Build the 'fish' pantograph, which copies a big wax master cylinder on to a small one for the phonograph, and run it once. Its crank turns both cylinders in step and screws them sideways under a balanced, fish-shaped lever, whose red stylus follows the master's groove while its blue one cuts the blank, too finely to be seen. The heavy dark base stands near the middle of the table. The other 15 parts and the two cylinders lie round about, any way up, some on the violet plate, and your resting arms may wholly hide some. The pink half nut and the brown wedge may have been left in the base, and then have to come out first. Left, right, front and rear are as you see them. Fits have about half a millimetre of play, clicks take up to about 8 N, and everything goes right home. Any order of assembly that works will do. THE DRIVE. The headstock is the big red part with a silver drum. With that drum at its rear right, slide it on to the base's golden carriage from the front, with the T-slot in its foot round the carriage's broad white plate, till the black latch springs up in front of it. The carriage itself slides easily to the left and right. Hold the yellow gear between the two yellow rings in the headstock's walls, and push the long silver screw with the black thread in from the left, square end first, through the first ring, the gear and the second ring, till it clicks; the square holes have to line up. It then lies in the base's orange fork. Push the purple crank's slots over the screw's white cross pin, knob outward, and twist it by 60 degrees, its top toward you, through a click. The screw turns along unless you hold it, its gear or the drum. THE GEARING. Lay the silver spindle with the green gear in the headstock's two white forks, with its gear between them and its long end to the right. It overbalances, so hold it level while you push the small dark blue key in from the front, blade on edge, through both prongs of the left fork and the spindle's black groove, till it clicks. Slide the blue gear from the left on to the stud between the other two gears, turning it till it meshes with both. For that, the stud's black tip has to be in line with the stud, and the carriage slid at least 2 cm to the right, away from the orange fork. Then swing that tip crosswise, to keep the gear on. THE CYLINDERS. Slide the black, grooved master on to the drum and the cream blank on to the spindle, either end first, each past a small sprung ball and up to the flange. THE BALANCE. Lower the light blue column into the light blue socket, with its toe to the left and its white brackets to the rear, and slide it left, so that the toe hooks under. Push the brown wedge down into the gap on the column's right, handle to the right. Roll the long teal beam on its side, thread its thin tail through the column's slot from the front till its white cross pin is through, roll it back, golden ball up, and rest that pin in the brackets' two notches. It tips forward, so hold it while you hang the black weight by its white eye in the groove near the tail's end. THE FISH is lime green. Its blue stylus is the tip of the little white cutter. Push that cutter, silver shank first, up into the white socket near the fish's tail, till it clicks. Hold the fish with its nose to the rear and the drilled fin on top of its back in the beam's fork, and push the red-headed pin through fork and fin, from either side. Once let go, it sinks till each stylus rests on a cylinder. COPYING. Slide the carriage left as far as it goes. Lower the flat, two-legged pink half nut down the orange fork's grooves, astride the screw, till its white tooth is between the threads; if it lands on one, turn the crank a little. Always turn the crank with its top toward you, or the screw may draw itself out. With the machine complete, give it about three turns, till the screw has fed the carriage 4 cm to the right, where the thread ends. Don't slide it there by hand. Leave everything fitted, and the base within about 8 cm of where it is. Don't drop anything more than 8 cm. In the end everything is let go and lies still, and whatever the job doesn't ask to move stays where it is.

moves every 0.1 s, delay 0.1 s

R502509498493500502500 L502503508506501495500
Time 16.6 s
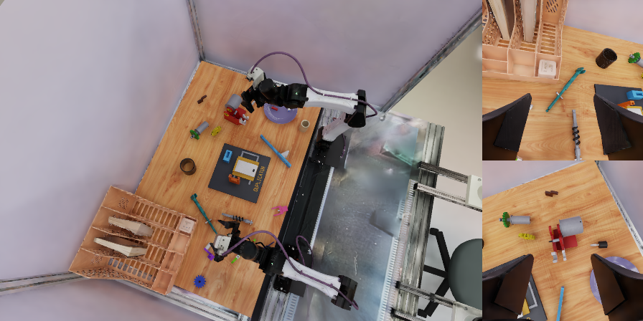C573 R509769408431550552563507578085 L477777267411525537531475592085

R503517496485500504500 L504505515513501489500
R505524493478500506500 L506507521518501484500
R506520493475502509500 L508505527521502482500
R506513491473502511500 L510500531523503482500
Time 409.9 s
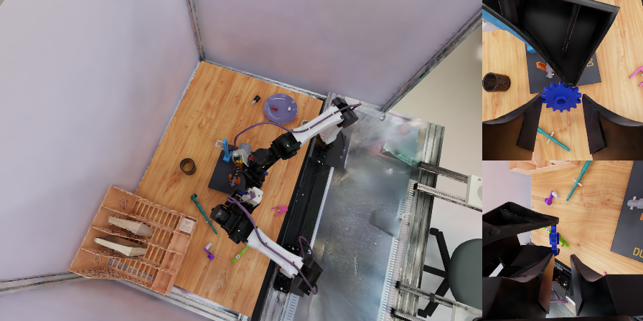C573 R508781307433556452511572569025 L504784304524554581586528456052

R492499496499502502500
R492502495
R492503494
R493499496499502502500
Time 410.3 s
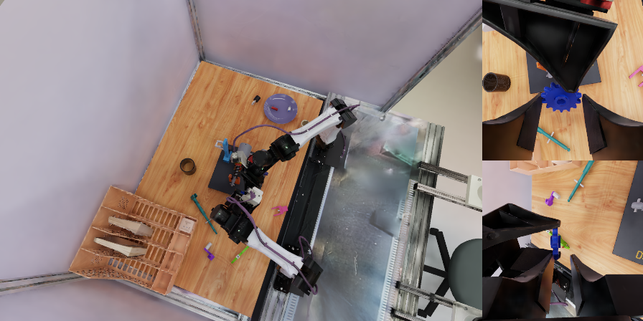C573 R507783306433556452510572569025 L504784304524554581586528456052

R494495498498502503500
R494493500498502503500
R495493501498502503500
R496495501499502502500
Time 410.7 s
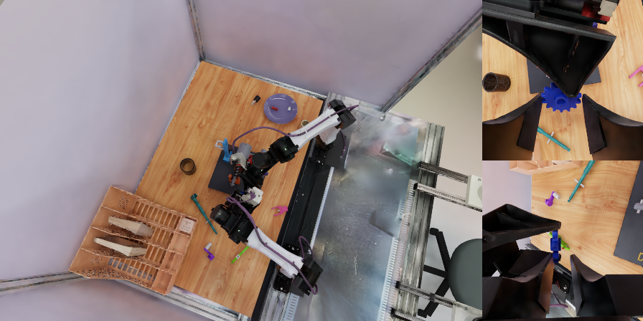C573 R506783305432555451510572569025 L504784304524554581586528456052

R496495501
R497496501
R497496501
R498497501
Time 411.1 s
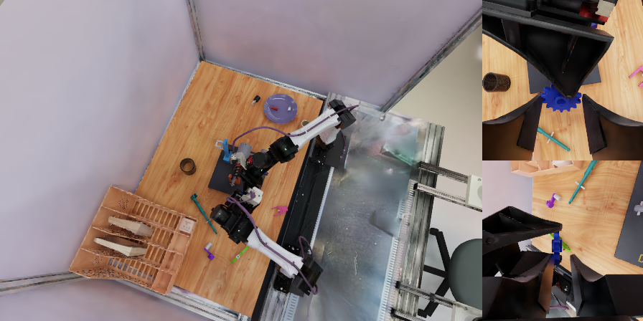C573 R505783305431555452510572568025 L504784304524554581586528456052

R499497501
R500498500
R500498500
hold
R500499500500500500475
R500499500500500500475
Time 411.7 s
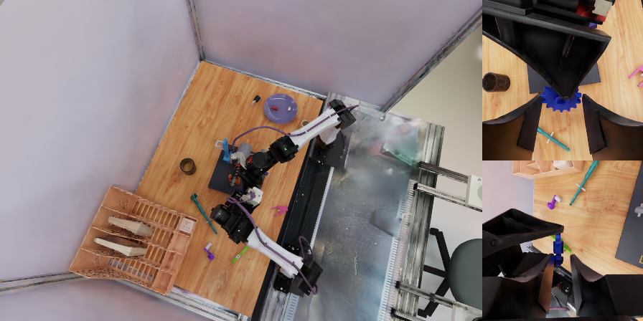C573 R505782305431554452510573568020 L504784304524554581586527456052

R501500501500500500485
R501501502500500500494
R501501501500500500494
R501501501500500500494
hold
R501501501
hold
hold
hold
R501502501
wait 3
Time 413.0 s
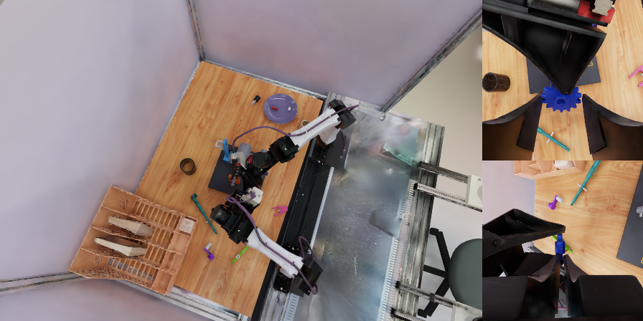C573 R505782305430553452510573567007 L504784304524554581586527456052

hold
hold
hold
hold
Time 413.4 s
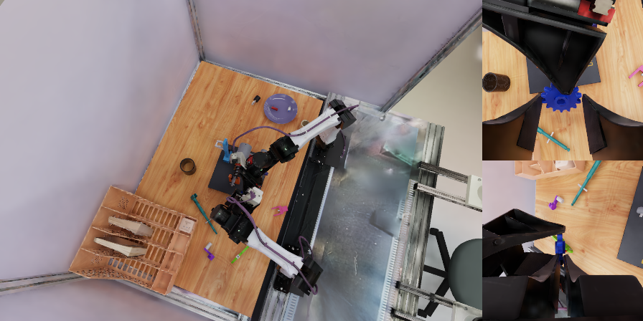C573 R505782305430553452510574567007 L504784304524554581586527456052

L500501500500500500514
L500501500500500500511
L500501500500500500510
hold
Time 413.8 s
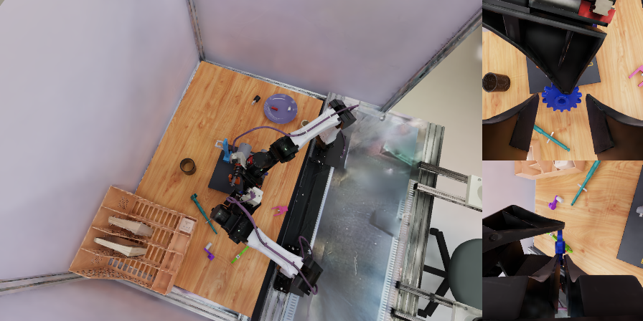C573 R505782305430553452510574567007 L504784304524554581586527456063

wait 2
L499495497
L498491494
L498479485
L497467479
L497467484502501503500
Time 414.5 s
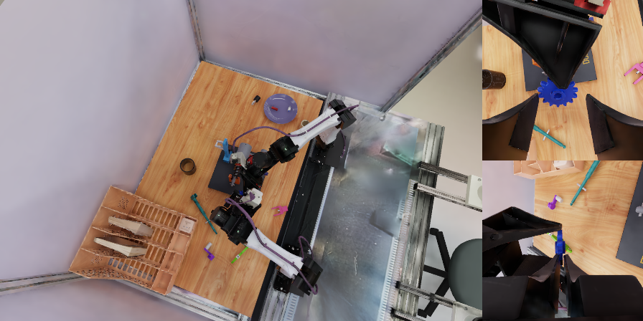C573 R505782305430553452510573567007 L504784301524556580587525457063

L502476492503502502500
L506488499502503500500
L505489502503503500500
L503488503504503501500
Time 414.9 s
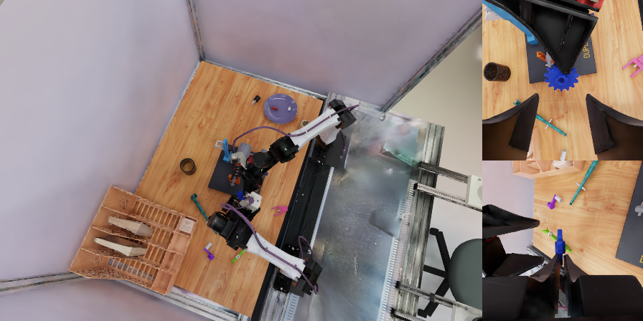C573 R505783305431554452510573568007 L503780297522557579587525457063

R500498499 L502488503504503501500
L501488504504502501500
L500490503503501501500
R499498500 L500495502
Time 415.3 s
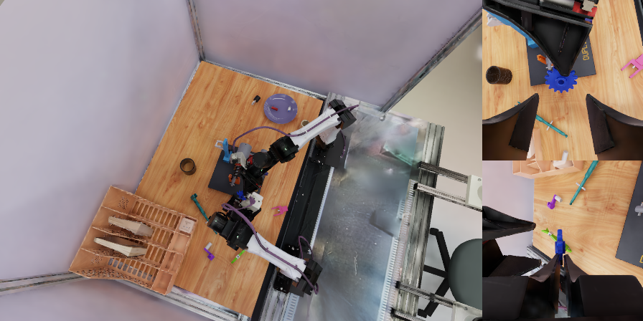C573 R505783305431554452510573568007 L503777297524555580586527456063

R499498500
hold
R499498499
R499498499
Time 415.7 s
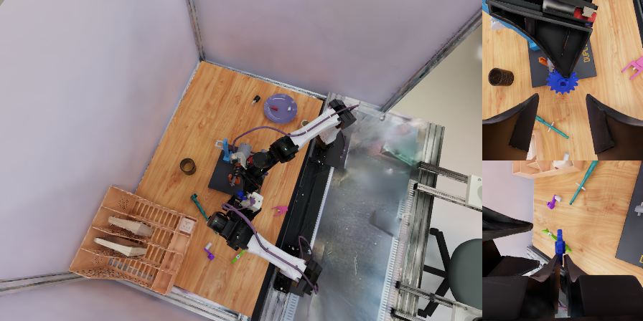C573 R505783305431554452510573568007 L503777297524554581586527456063

R502490509507502498494 L498504497497494496522
R505483519514505496494 L496508494495487492522
R504482528521507495494 L495511492493481489517
R503492536526509494494 L493514490491477487500
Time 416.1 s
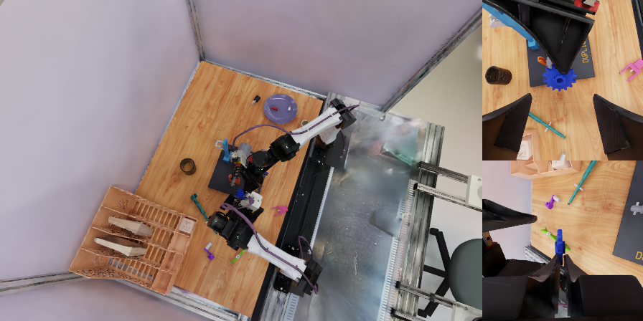C573 R505778307430556456511570571007 L504777297523554581588523459084

R503516541529509491494 L492517488490474487500
R501536544532509489494 L490518487489473486500
R497551545533508488494 L489519487490472487500
R493555546532508488494 L488517487491472487500
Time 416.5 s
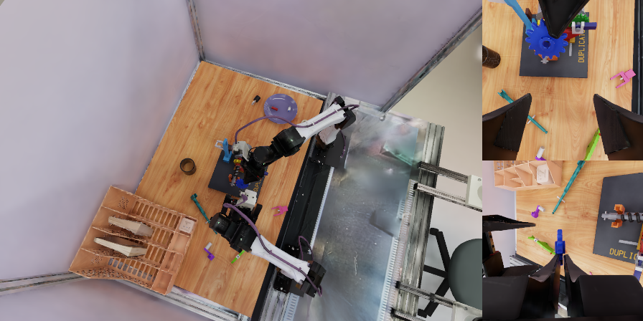C573 R506774316429565473518553583007 L503779296516556581597509476084

R494543537525506491494 L489515489493477491500
R493539538525506493494 L488513490494476491500
R494538539526506493494 L488514490494474490500
R498545534527505493494 L487515490495472489500
